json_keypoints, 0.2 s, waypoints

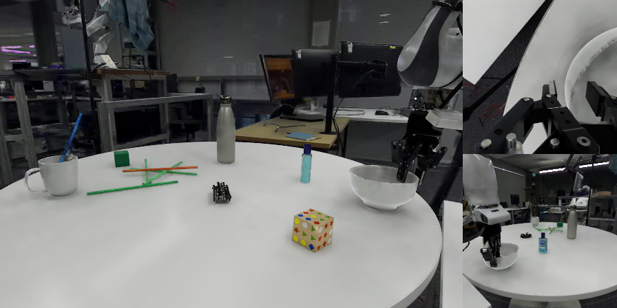R 240 -210 67, 9 8 -99, 73 67 12, 40. Camera 198 598 302, 57 -78 -24, -81 -59 0
{"arm": {"points": [228.9, -219.2, 186.6, 217.7, -229.7, 63.8, 262.0, -189.4, 71.2]}}

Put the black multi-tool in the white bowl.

{"arm": {"points": [229.7, -218.5, 219.6, 218.5, -228.9, 96.8, 262.8, -188.5, 104.2]}}
